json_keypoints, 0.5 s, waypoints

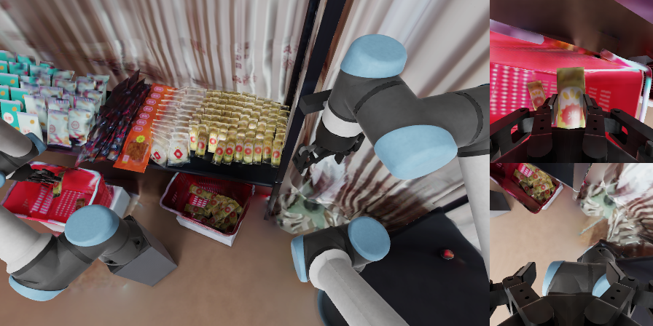R 108 -204 876, -3 -1 -100, 37 -93 0, 85. L 266 772 375, 17 -43 -88, 4 -89 45, 31. Camera -193 -31 1397, 50 0 -87, 4 -100 2
{"right": {"points": [111.7, -202.1, 995.9, 89.0, -154.8, 876.0, 127.5, -252.3, 876.0]}, "left": {"points": [245.0, 823.9, 480.7, 266.7, 749.1, 385.9, 264.7, 794.7, 363.2]}}

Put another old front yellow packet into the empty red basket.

{"right": {"points": [111.6, -202.2, 996.0, 89.1, -154.8, 876.0, 127.6, -252.3, 876.1]}, "left": {"points": [213.7, 808.8, 307.1, 234.2, 723.2, 221.7, 230.9, 765.5, 193.6]}}
